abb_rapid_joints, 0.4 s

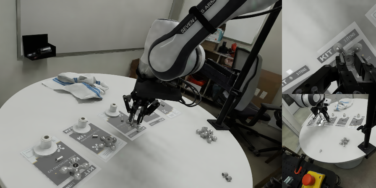R joints -6 55 0 -98 0 154 37, 645 -51 43, 2 2 -100, 67 75 3, 23. Camera 380 460 403, 43 -81 -41, -80 -55 25
MoveAbsJ [-5.6,55.2,0.3,-97.9,0.1,154.3,36.9], vmax, fine, tool0;
g_MoveTo 22.8;

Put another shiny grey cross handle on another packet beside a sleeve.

MoveAbsJ [-5.3,56.0,-0.2,-96.7,-1.7,153.0,37.5], vmax, fine, tool0;
g_MoveTo 0.4;
